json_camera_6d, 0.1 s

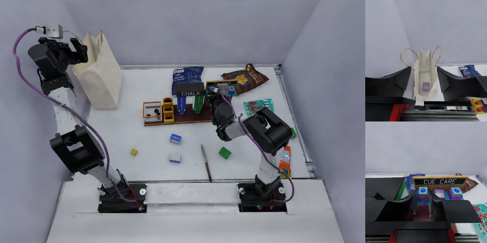R 146 -156 982, -6 -92 38, 100 -5 3, 24. L -430 -298 803, 3 -87 49, 100 3 -2, 74. Camera 954, 0 -49 -87
{"right": {"position": [0.146, -0.156, 0.982], "rotation": [0.009, -0.380, -0.925, 0.998, -0.054, 0.031], "gripper": 0.024}, "left": {"position": [-0.430, -0.298, 0.803], "rotation": [-0.003, -0.495, -0.869, 1.000, 0.026, -0.018], "gripper": 0.074}}

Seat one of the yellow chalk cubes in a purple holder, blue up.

{"right": {"position": [0.147, -0.159, 0.977], "rotation": [0.020, -0.361, -0.932, 0.998, -0.048, 0.040], "gripper": 0.009}, "left": {"position": [-0.430, -0.298, 0.803], "rotation": [-0.003, -0.495, -0.869, 1.000, 0.026, -0.018], "gripper": 0.074}}
